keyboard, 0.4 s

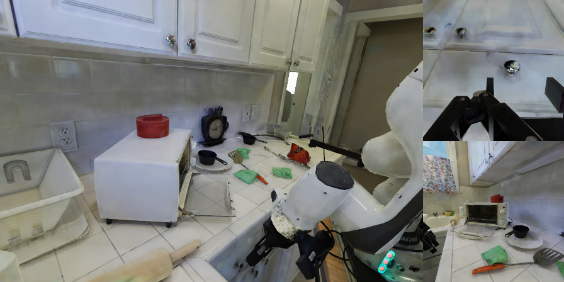R 158 482 452, -24 92 30, -70 5 -71, 63. Camera 435, 2 31 95, 100 -6 0

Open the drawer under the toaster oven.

> a10 f39 w15
